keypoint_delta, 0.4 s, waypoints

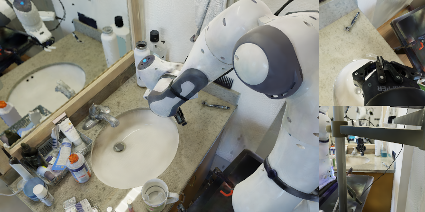R 97 835 605, 42 91 -2, 25 -14 -96, 9. Camera 942, 0 77 64, 100 0 0

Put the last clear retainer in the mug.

R501435332420519480431522503
